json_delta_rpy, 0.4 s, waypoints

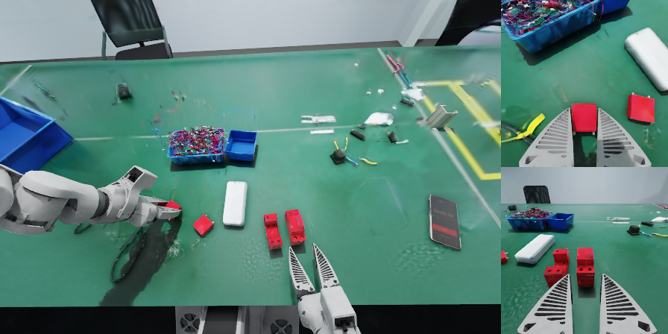R 401 -222 59, 85 14 -50, 17 -99 0, 53. L 519 179 35, 31 -18 -93, -50 -87 0, 45. Camera 305 -114 630, 53 6 -85, 5 -100 -5

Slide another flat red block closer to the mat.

{"right": {"position": {"x": -0.1, "y": 0.1, "z": -0.1}, "grip": 0.45}, "left": {"position": {"x": -19.7, "y": -5.4, "z": 1.7}, "rotation": {"roll": -1.2, "pitch": -0.4, "yaw": -16.6}, "grip": 0.29}}
